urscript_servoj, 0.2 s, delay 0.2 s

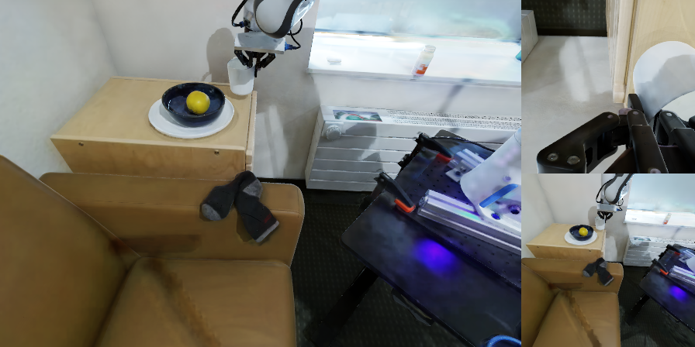R joints 14 42 -9 -98 -10 152 60, 722 53 53, 23 -16 -96, 71 70 5, 7. Camera 120 630 427, 47 -51 -72, -69 -72 6
servoj([0.2449, 0.7376, -0.1564, -1.7118, -0.1694, 2.6517, 1.0541])
rq_move(233)

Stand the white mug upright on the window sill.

servoj([0.2464, 0.6874, -0.1539, -1.7385, -0.1711, 2.6167, 1.0527])
rq_move(255)
